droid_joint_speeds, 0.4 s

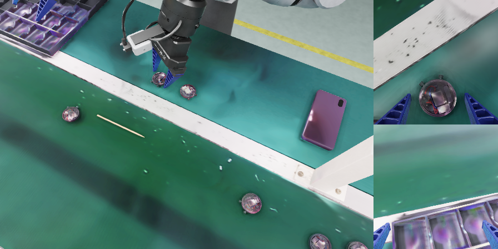R joints 2 -9 2 -121 -14 56 -94, 439 -218 99, 81 13 -57, 15 -99 -1, 103. L joints 2 23 -30 -128 3 84 65, 278 142 14, 41 -9 -91, -21 -98 0, 63. Camera 500 492 535, -31 -33 -89, -74 67 1

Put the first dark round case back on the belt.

[0.00, 0.00, 0.00, 0.00, 0.00, 0.00, 0.00, 0.00, 0.00, 0.00, 0.00, 0.00, 0.00, 0.00, 0.00, 0.73]
